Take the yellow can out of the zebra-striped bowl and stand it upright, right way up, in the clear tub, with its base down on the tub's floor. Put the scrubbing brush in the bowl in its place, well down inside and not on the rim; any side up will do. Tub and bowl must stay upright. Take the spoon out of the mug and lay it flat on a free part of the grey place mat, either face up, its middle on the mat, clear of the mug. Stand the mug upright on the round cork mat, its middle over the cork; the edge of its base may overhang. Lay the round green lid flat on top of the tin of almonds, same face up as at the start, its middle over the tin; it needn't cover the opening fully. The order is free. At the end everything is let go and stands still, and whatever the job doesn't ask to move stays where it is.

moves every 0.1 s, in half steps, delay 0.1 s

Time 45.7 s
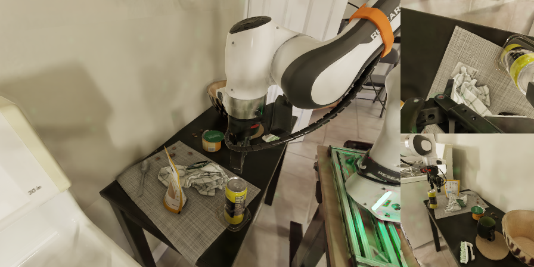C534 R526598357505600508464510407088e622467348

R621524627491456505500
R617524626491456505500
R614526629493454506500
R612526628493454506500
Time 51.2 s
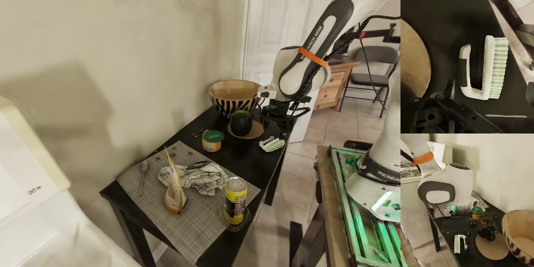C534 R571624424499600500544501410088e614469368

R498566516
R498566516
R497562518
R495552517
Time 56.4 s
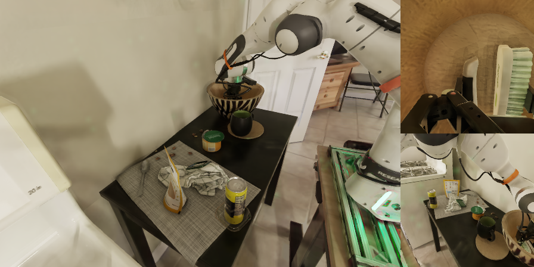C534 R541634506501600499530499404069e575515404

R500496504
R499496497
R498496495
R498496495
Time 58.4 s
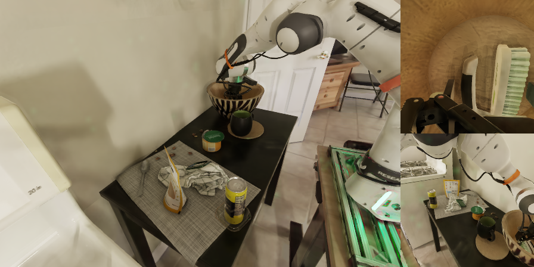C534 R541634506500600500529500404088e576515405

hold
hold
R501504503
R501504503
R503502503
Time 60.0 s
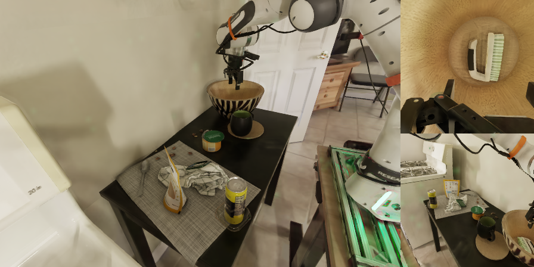C534 R540599508499600502528502404088e581500398

R506436491
R505468493
R504488495
R503494497
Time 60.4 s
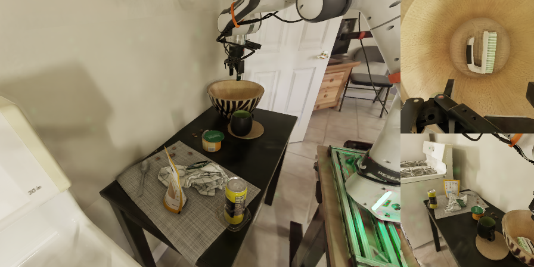C534 R540589507499600502528502404088e583496396

R503494497
R505494498
R502492501
R501490503
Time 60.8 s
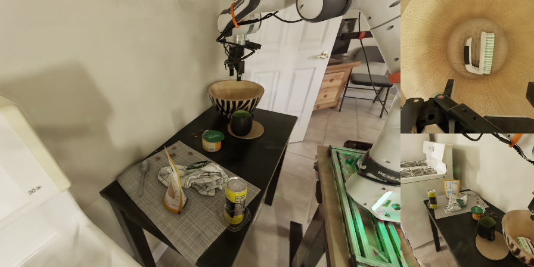C534 R541589506500600501528500404088e584496397

R498492504
R499496502
hold
hold
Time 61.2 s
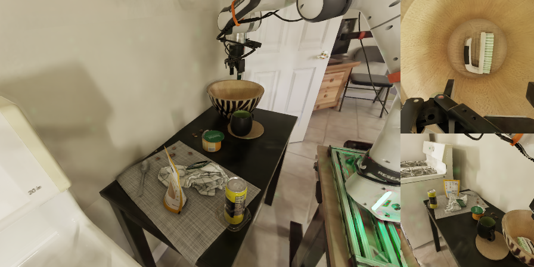C534 R541588507500600500528500404088e584496397

hold
hold
hold
hold
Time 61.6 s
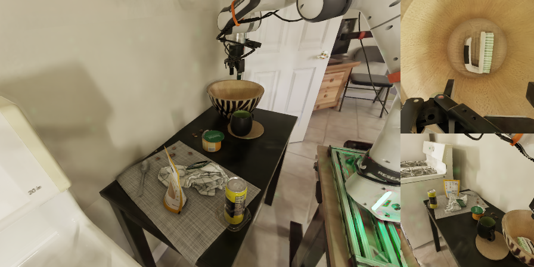C534 R541588507500600500529500404088e584496397

hold
hold
hold
hold
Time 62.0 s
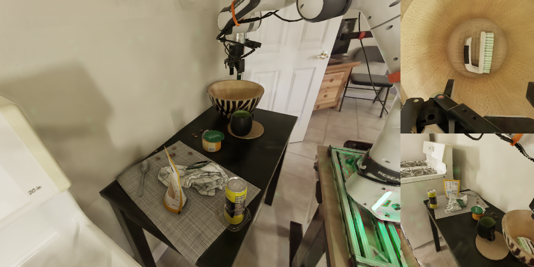C534 R541588507500600500529500404088e584496397

hold
hold
hold
hold
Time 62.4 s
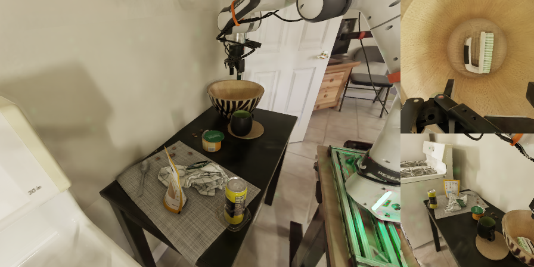C534 R541588507500600500529500404088e584496397

done
